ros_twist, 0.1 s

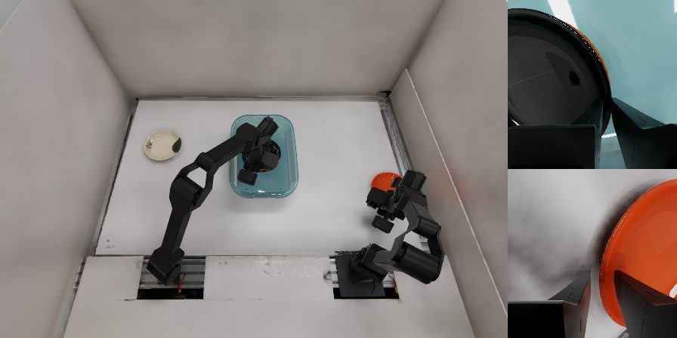R 224 -442 20, 33 -20 -92, 79 -48 39, 19. L 373 29 56, 15 -6 -99, -92 35 -16, 5. Camera -143 38 948, 49 0 -87, -1 -100 0

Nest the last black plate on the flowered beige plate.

right_twist: {linear: {x: 0.005, y: -0.005, z: -0.003}, angular: {x: 0.00, y: 0.00, z: 0.03}}
right_gripper: {position: 0.012}
left_twist: {linear: {x: 0.000, y: 0.000, z: 0.000}, angular: {x: 0.00, y: 0.00, z: 0.00}}
left_gripper: {position: 0.000}
